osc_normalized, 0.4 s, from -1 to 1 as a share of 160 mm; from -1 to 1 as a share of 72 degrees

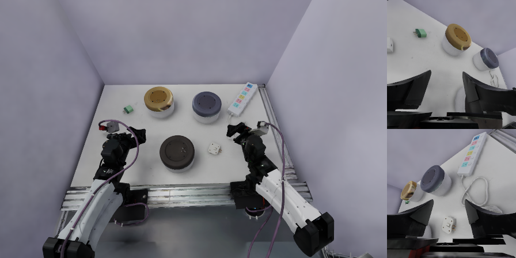R 263 -259 149, 98 -7 -20, -17 -84 -52, 87. L 275 245 156, 97 -12 -22, -1 -89 45, 87. Camera -135 6 857, 51 -5 -86, -8 -100 2

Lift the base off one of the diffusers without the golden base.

[-0.014, 0.363, -0.102, 0.107, 0.110, 0.260, -0.86, -0.128, -0.076, -0.157, 0.253, 0.080, -0.286, -0.87]
